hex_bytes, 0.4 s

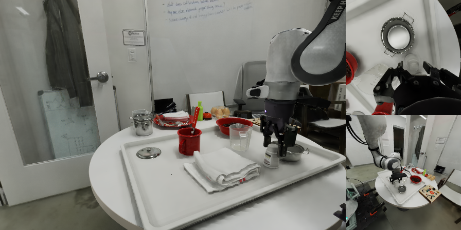R 307 261 491, 1 100 -1, 5 -1 -100, 65. Camera 319, -1 26 96, 100 3 0

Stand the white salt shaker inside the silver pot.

8047FC80280080080037C
